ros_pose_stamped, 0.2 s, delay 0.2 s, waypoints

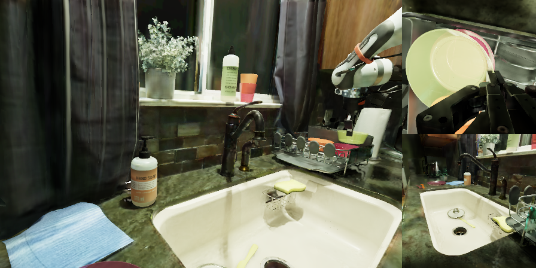R 472 -449 171, 1 -25 -97, -16 96 -25, 3. Camera 126 600 296, 81 -55 -19, -55 -83 6
pose: {position: {x: 0.4723, y: -0.4487, z: 0.1709}, orientation: {x: 0.078, y: -0.989, z: 0.127, w: 0.004}}
gripper: {position: 0.0031}

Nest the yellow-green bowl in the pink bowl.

pose: {position: {x: 0.4767, y: -0.4492, z: 0.1349}, orientation: {x: 0.079, y: -0.989, z: 0.122, w: -0.005}}
gripper: {position: 0.0000}
